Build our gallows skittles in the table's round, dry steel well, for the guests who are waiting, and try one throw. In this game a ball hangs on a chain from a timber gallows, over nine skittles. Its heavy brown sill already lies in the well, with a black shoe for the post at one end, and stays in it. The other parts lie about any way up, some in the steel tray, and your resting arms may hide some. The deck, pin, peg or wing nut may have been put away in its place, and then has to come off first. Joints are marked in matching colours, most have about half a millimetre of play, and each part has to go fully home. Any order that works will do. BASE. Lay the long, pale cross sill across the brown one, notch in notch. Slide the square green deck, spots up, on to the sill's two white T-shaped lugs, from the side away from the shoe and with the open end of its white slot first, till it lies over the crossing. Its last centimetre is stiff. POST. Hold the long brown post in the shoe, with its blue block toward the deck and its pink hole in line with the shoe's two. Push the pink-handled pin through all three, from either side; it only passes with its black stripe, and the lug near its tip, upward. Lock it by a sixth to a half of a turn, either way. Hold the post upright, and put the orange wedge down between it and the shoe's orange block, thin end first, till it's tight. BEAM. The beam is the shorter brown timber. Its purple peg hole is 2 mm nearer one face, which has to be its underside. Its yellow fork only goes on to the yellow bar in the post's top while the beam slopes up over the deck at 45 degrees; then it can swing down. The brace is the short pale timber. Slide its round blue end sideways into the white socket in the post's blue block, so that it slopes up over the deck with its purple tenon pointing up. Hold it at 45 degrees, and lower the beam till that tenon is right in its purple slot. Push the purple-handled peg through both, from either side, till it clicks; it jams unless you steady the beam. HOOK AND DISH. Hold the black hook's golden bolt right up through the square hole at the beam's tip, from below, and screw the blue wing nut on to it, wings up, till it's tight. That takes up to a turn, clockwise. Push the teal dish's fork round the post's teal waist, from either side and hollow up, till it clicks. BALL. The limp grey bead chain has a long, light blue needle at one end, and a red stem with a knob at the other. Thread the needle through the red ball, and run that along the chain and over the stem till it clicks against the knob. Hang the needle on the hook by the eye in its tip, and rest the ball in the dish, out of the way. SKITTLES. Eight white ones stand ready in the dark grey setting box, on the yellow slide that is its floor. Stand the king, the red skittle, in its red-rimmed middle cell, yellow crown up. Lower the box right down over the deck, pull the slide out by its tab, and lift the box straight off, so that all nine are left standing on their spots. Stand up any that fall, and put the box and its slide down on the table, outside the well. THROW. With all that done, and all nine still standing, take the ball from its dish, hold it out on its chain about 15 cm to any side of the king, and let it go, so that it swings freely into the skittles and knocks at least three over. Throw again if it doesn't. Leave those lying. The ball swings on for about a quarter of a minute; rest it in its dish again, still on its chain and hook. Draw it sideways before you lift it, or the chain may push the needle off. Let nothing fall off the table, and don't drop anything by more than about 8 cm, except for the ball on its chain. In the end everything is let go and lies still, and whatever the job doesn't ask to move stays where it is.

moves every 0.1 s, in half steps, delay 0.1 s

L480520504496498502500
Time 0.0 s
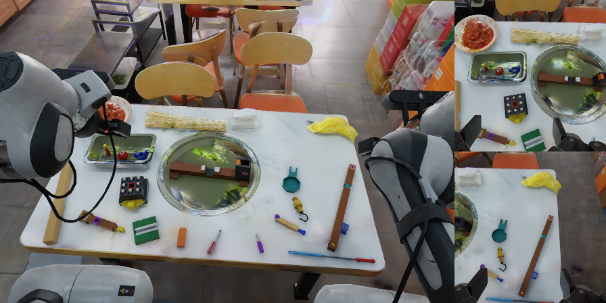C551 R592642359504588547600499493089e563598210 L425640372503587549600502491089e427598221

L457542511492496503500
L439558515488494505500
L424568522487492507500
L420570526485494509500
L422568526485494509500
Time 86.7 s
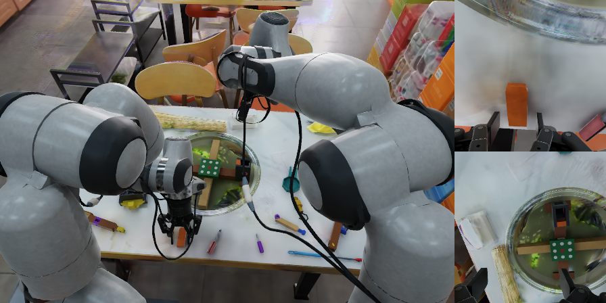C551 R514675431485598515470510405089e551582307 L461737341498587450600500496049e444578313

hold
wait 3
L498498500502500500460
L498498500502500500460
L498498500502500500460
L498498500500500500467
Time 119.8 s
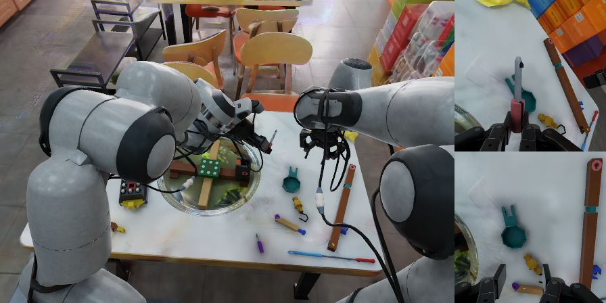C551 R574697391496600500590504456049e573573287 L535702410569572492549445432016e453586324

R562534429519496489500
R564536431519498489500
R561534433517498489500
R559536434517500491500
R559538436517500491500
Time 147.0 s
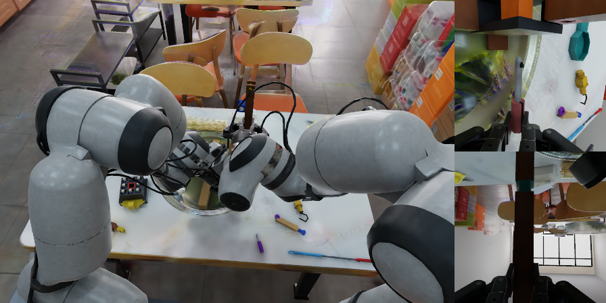C551 R516668414514526596401499515025e561572282 L511732382566573480572432488016e450588328

hold
R500504502
R500506500
R500508500
R500510500
R500510500
R500510500
R500512500
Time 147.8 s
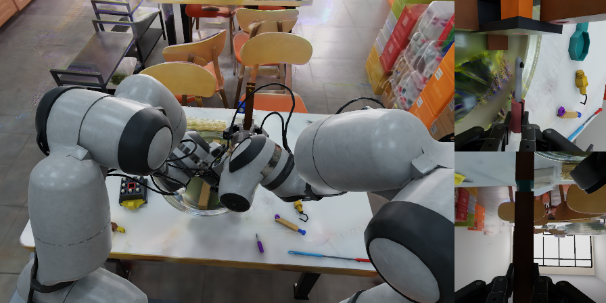C551 R517669414514526596401500515025e561572283 L511732382566573480572432488016e450588328

R500516500
R500514498
R500516498
R498516498
R498512498
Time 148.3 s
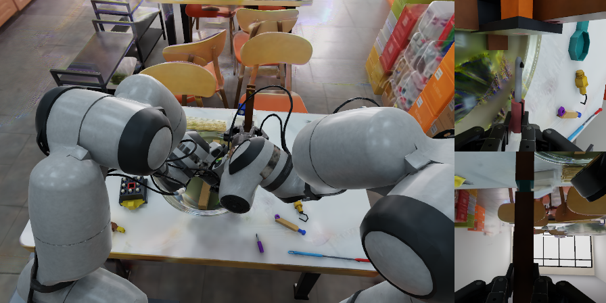C551 R517672414514526596401500515025e560573285 L511732382566573480572432488016e450588328

R498514498
R500516498
R500512498
R500514496
R500516496
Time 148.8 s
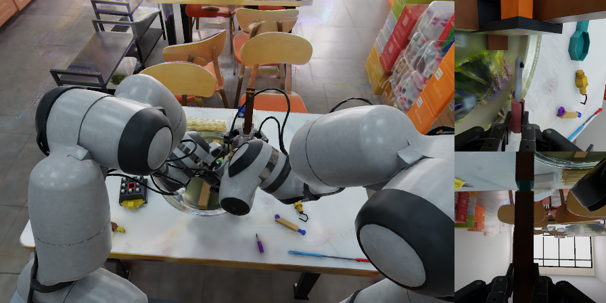C551 R517674415514526596401500515025e560573287 L511732382566573480572432488016e450588328

R500512496
R500514496
R500516496
R500512496
R500514496
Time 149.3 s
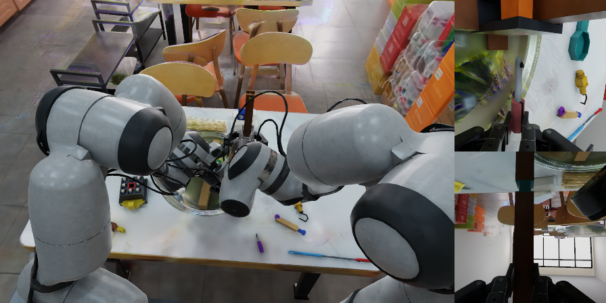C551 R517677415514526596401500515025e559574289 L511732382566573480572432488016e450588328

R500516496
R500512496
R500514496
R500516496
R500512496
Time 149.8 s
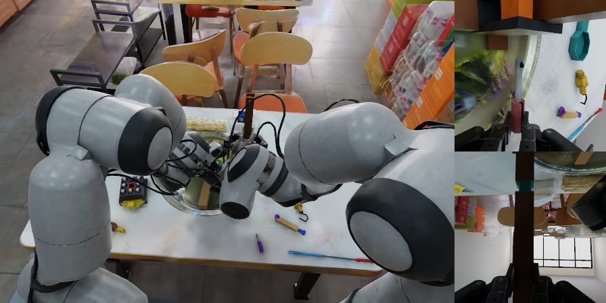C551 R517680415514526596401500515025e558574291 L511732382566573480572432488016e450588328

R500514496
R500516496
R500512496
R500508496
R500504496
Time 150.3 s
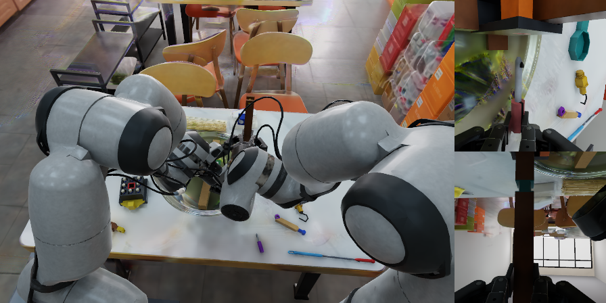C551 R517682415514526596401500515025e558575293 L511732382566573480572432488016e450588328

R498500496
R498498496
R498500496
R500500496
R500500496
R502500496
R502500496
R502500496
R504502496
R506502496 L506504502
R508502497500504500490 L510506505
R508500499 L511508507
R508500499 L515512509
R508502499 L519514512498498500490
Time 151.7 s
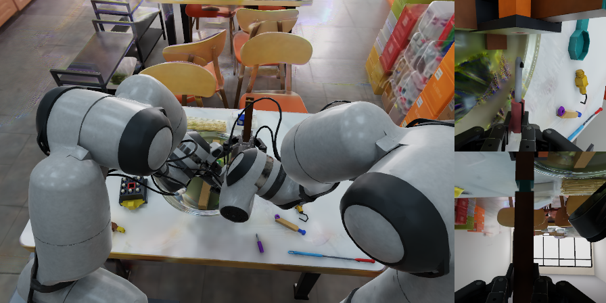C551 R516682414514525596401499514025e557575293 L511732381565573479572432488016e450588328

R508502499 L521516514
R508502499 L519516516
R508502499 L515516515
R506502498 L513518515
R506502498 L511518515
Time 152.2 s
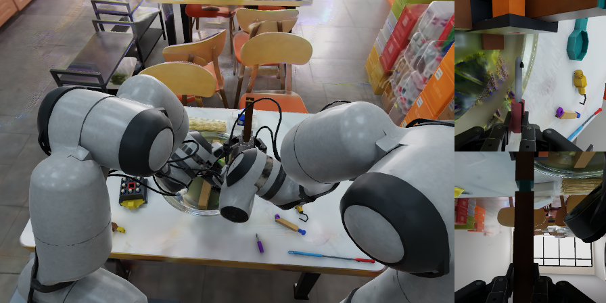C551 R517682414514525596401499515025e557575293 L512732381565573480572432488016e451588328

R504502498 L511518515
L513518515
L511518513
L509514509
L506508504
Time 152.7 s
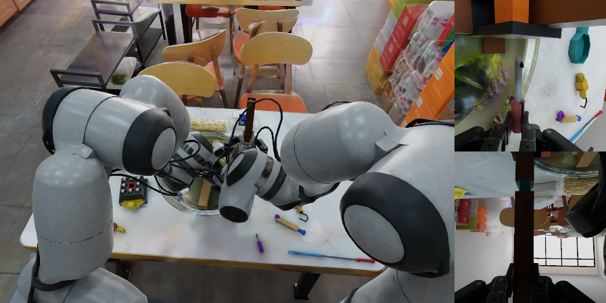C551 R518682414515525596401499516025e557575293 L513734383566573479572432489016e452589329

hold
L500494500
L498492500
L496492498
L496492498
L496492498
L496492498
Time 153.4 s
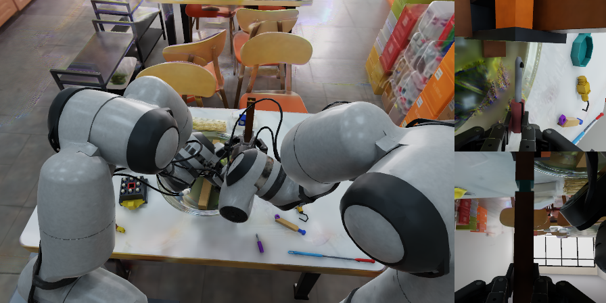C551 R517682414515525596401499516025e557575293 L514735384566573479572432489016e452591330

L498492496
L498494496
L498494494
L498496494
L496498494
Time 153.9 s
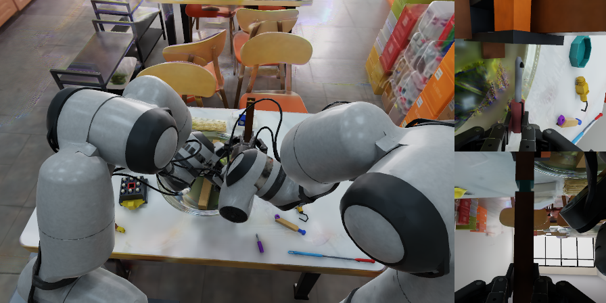C551 R517682414515525596401499516025e557575293 L514734384566572480572431489016e452590330

L496500494
L496500496
hold
hold
hold
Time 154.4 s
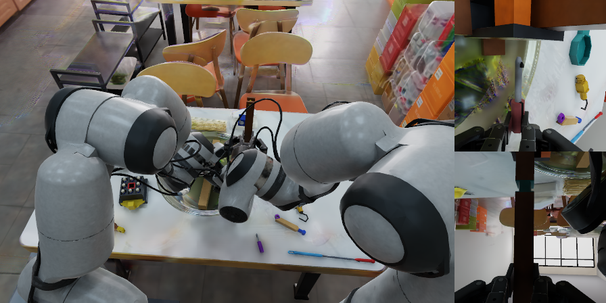C551 R517682414515525596401500516025e557575293 L514734384566572480572431489016e452590330

hold
L500500502
L502500504
L502500504
L502500504
L502500504
L502500504
L502500504
L502500504
L502502504
L502502504
hold
hold
hold
hold
L498504500
L498504500
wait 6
L502504506
L501502512
L503502514
L501500510
L502500506
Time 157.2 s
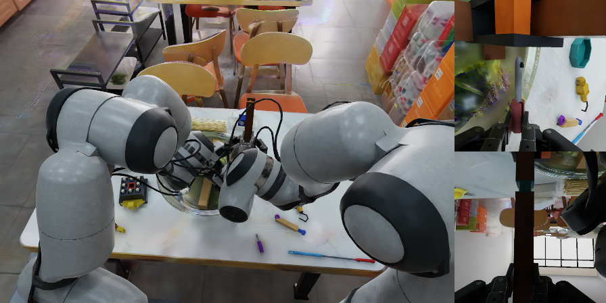C551 R517682414515526595401499516025e557575293 L514734385565573480572432489016e452590330

hold
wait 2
L502498504
L503498508
L503498508
L504500506
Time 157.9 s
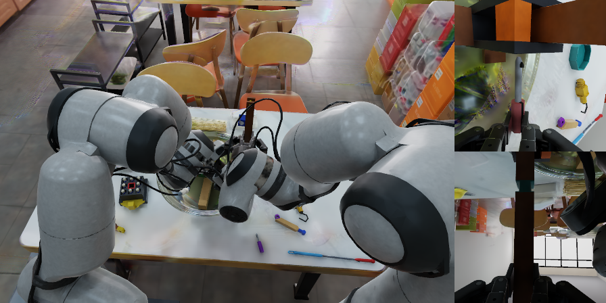C551 R517682414515526595401499516025e557575293 L514734386566573480572432489016e452591331

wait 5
L500500502
L500500504
L500500506
L501500508500502498490
L501500508
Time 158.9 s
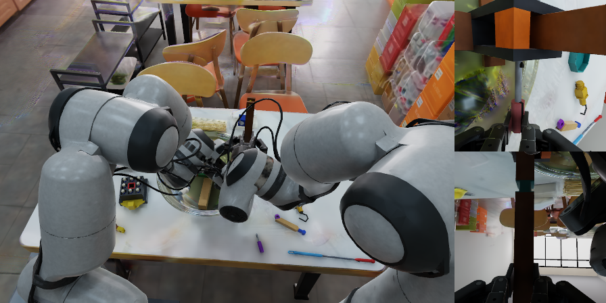C551 R517682414515526595401499516025e557575293 L514734387566572479572431489016e452591332

L501500508
L501502508
L501502508
L501500512
L503500516
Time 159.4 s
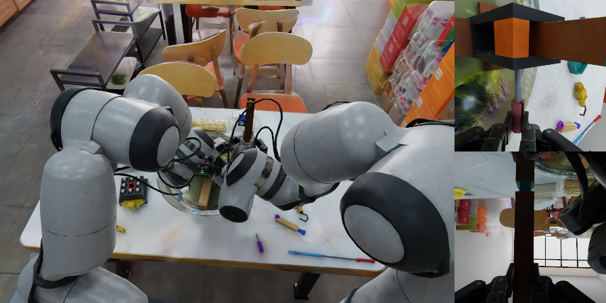C551 R517682414515526595401499516025e557575293 L514734388566572479572431488016e452592333

L503498514
L505498518
L504498522
L505498518
L504498520
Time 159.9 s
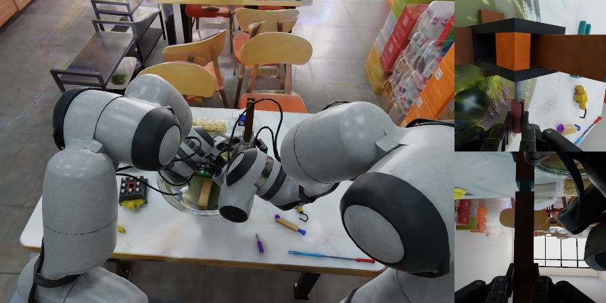C551 R517682414515526595401499516025e557575293 L515734391566572479572431488016e452593334

L504498520
L504498520
L506498527
L506498529
L506498529
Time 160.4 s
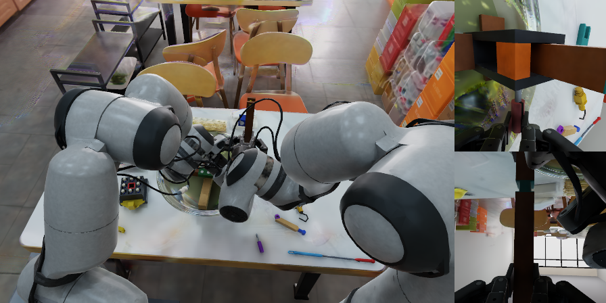C551 R517683414515526595401500516025e557575293 L515734392566572478572431488016e452594335

L506498529
L504498526
L504498520
L504498520
L504498520
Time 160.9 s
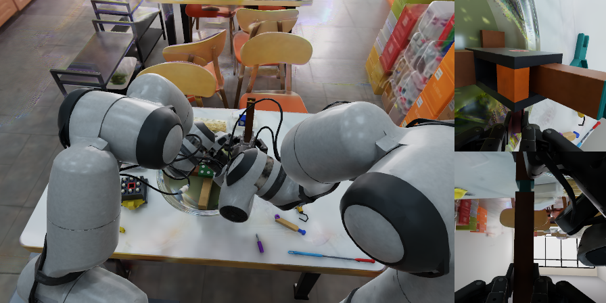C551 R518683414515526595401500516025e557575293 L516734396566572479572431488016e453596336

L503498516
L505498518
L504498520
L505498518
L504496520
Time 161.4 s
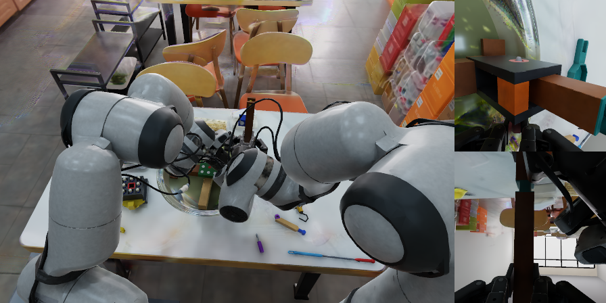C551 R518683414515526595401500516025e557575293 L516734399566572479572431488016e453597337

L502496522502498500490
L503496518
L502494520502496500490
L502494524
L502494524504496498490
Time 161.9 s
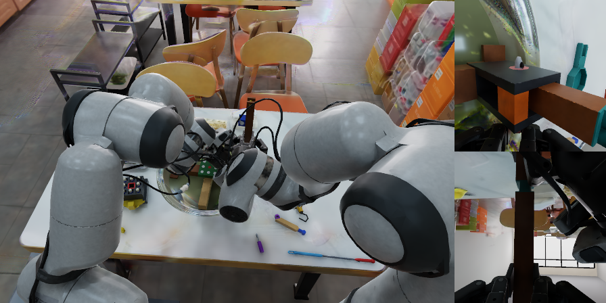C551 R517683414515526595401500516025e557575293 L516734400566572479572431489016e453597338

L502492530506496498490
L501492536506494498490
L501492536506494498490
L503490542508494499490
L502490548508492499490
L502490548508492499490
L502488554510492499490
L501488560512490499490
L501488560512490499490
L501488560512490499490
L501488560512490499490
L501488560512490499490
L501488560512490499490
L503488560512490499490
L501488560512490499490
L503488560512490499490
L501488560512490499490
L501492542508494499490
L500496522506496498490
L500500504502498500490
L499504484500500500490
L499504486500500500514
L499504486500500500512
L499504486500500500512
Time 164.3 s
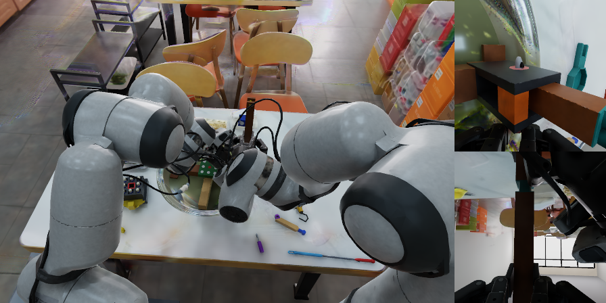C551 R517683414515526595401499516025e557575293 L516734400566572478572431489023e453597338

L499504486
L501502488
L501500490
L502498494
L502496498
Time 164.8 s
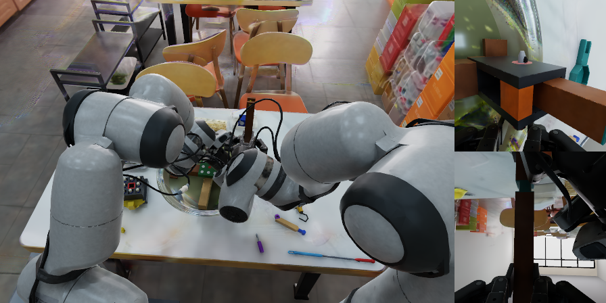C551 R517683414515526595401499516025e557575293 L516736398565572477572431490028e453597338

L500494502
L500494502
L498494502
L488482505
L477470506
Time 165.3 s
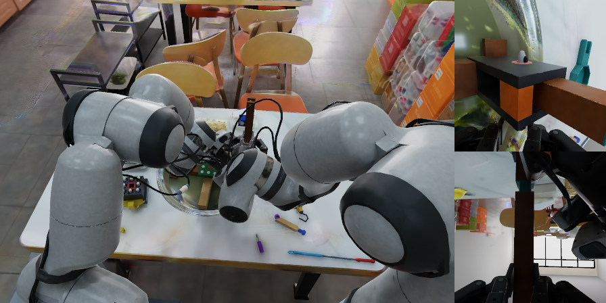C551 R517683414515526595401499516025e557575293 L516735399565572478572432490028e452597337

L469460510
L461454507
L458452505
L456452503
L440458491496496504500
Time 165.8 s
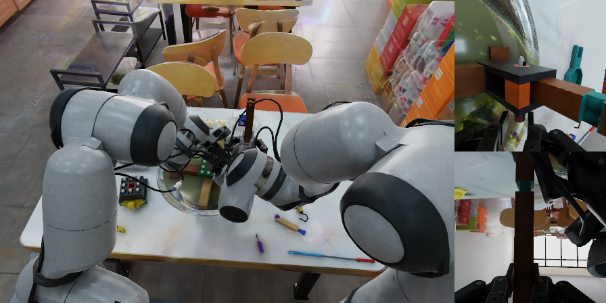C551 R517683414515526595401499516025e557575293 L510728402566572481572431489028e449593335

L423462482493486509500
L410464473491478513500
L430470474491482513500
L428468474491478513500
L424468476491474515500
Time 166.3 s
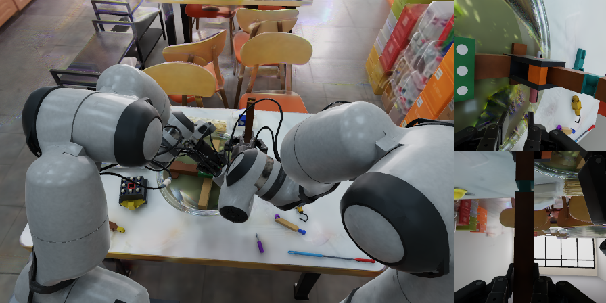C551 R517683414515526595401499516025e557575293 L498723400565575486575434497028e444587328

L414470475491470517500
L406468473490468519500
L402464472490466519500
L412464473491468517500
L412462473491466517500
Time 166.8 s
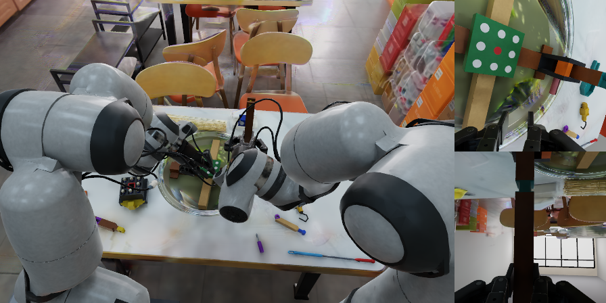C551 R517683414515526595401499516025e557575293 L481719397559581495580442514028e440580318

L412464473490464519500
L423468478493468517500
L422468478493464517500
L418468477493462517500
L431472481493468515500
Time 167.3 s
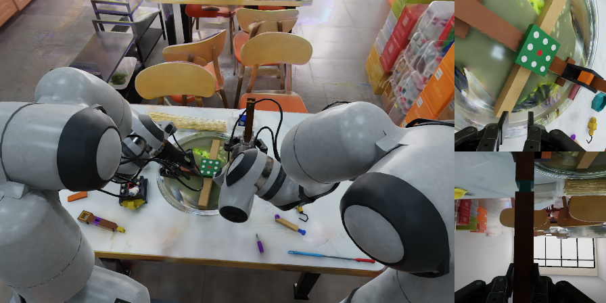C551 R517682414515525595401499516025e557575293 L466715393549587503581453533028e435575307

L427470480493466515500
L421470482493462517500
L437474487493468513500
L433474485495464514521
L427474484495460518521
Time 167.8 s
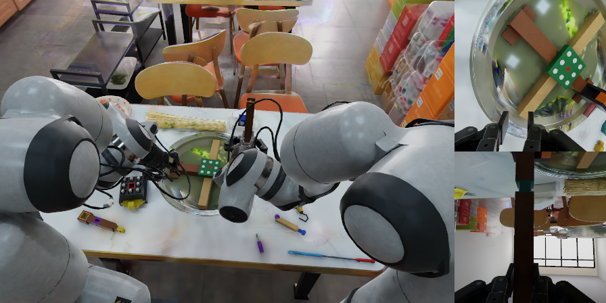C551 R517682414515525595401499516025e557575293 L453712390539592509577462551029e431572297

L415476483492454521520
L411476483492450521508
L411476485494450520500
L413478487494450522500
L415482489494450522500
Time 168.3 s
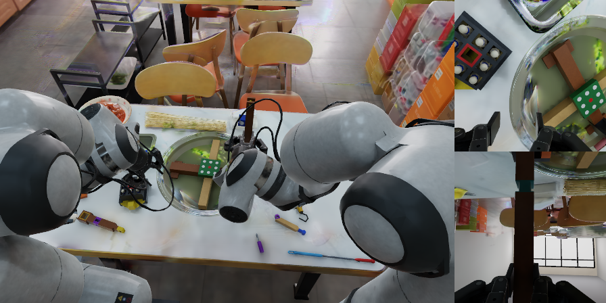C551 R517682414515525595401499516025e557575293 L435710387522597513564476573049e429571289

L416484491494450522500
L416488495494450522500
L416492495494448524500
L414494499494448524500
L414496501494448524500
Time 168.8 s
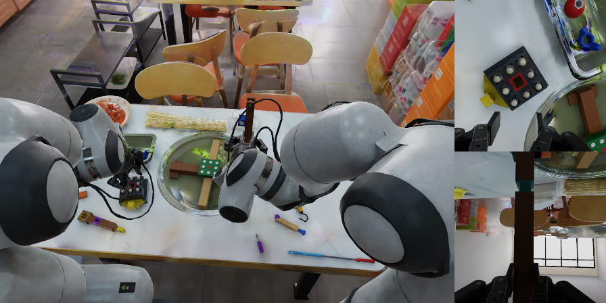C551 R517682414515525595401499516025e557575293 L419710384503599513542487590049e430571286

L409500505494450524500
L407502509494450524500
L402508516492450523500
L400512522492448523500
L397518528490448521500
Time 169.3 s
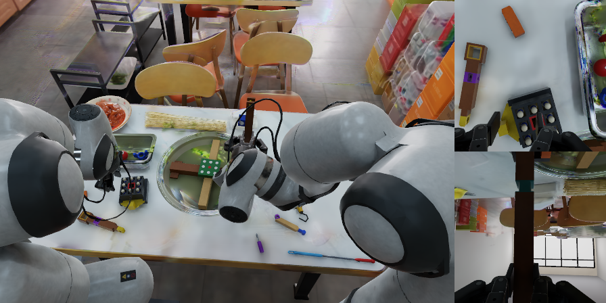C551 R517682414515525595401499516025e557575293 L402710382484598509515493599049e430571288

L395524532488450521500
L419522532491462515500
L419524534491464517500
L413524533491462517500
L421520532491466517500
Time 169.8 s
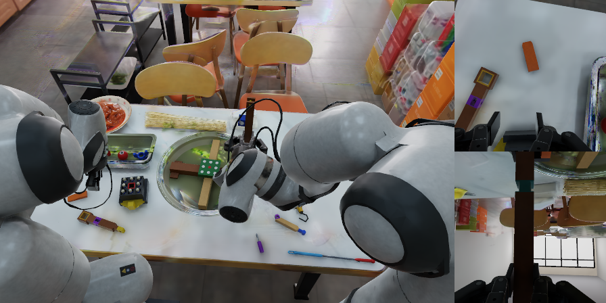C551 R517682414515525595401499516025e557575293 L387713384473596499489498599049e426573298

L417520534491466517500
L419522532493468517500
L421522530493470517500
L428522526493472515500
L440526523495480512500
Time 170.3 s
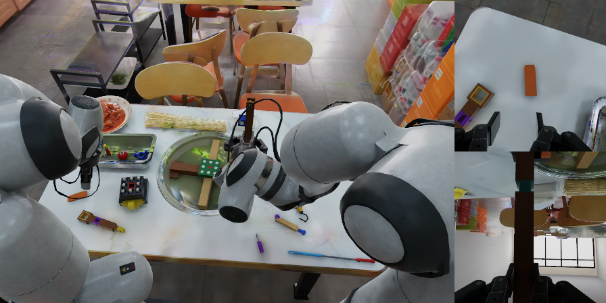C551 R517682414515525595401499516025e557575293 L377715386467594492474499597049e422575305

L452528520495486510500
L461528515495492508500
L465528513498494506500
L467526513498494506500
L469524516500494506500
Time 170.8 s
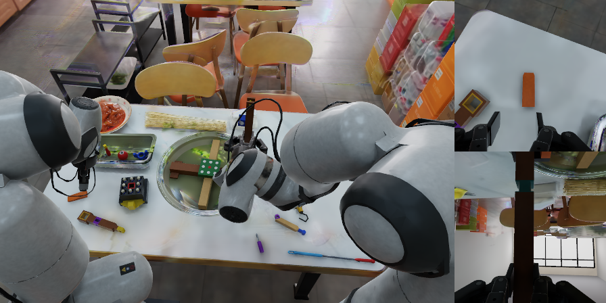C551 R517682414515525595401499516025e557575293 L374720387466593489471501596049e420577310

L469524518500494506500
L470522520500494506500
L472518520500496506500
L472512520502496506500
L475510518502496506500
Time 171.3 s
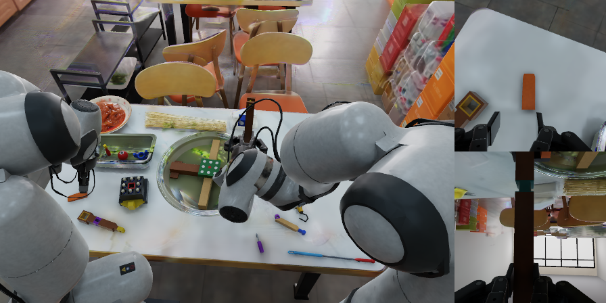C551 R517682414515525595401499516025e557575293 L373722387466593488471501596049e419578313

L475508516502496506500
L475508516500494506500
L479508514500496504500
L487508513
L495504508
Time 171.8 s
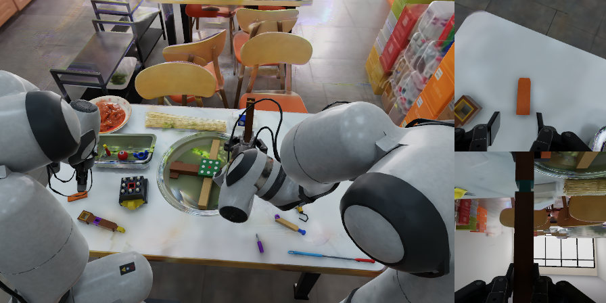C551 R517682414515525595401499516025e557575293 L370723388465593489469500595049e418579314

hold
L504496498
L502494496
L500494494
L500494494
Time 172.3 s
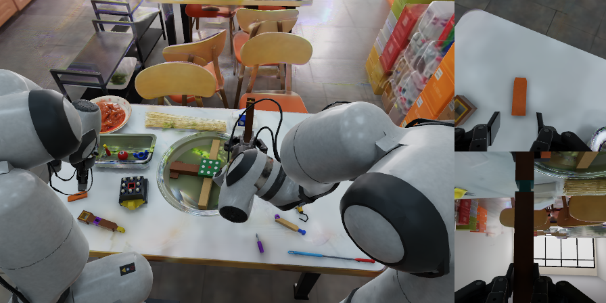C551 R517682414515525595401499516025e557575293 L370724390464593488469500595049e417580316

L500494494
L500494494
L500494496
L502494496
L502494496
L502494496
L502496496
L502498496
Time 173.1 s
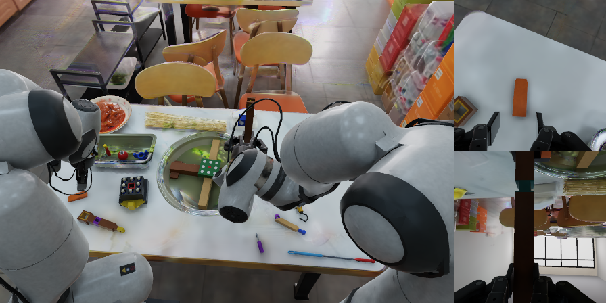C551 R517682414515525595401499516025e557575293 L370723389464593488469500595049e418580316

L502500496
L502502496
L502502496
hold
hold
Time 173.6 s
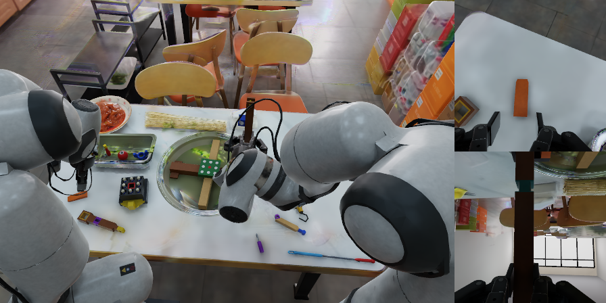C551 R517682414515525595401499516025e557575293 L370723389464593488469500595049e418579315

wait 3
L496520500
L490538499500500498500
L490538499
L488550503
L490556505
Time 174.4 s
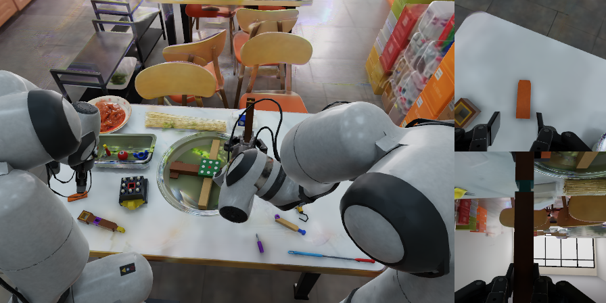C551 R517682414515525595401499516025e557575293 L369725387464593488469501595049e417580316

L489560507
L489558509
L491548511
L491542513
L489538515
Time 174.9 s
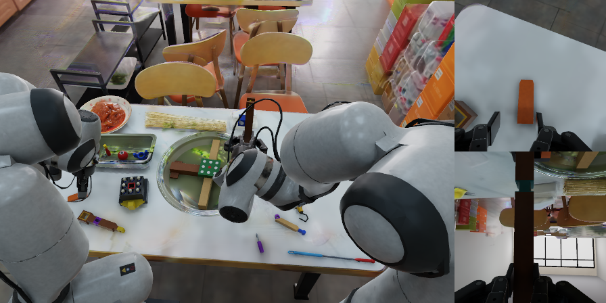C551 R517682414515525595401499516025e557575293 L369731386465593487469501595049e415582320

L489536517
L487538517
L487540517
L488536519
L490532519
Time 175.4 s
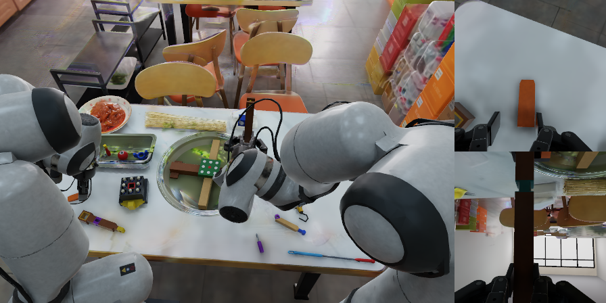C551 R517682414515525595401499516025e557575293 L368734385465593488469501595049e415583321

L490526519
L490522519
L490520519
L493520517
L493520515
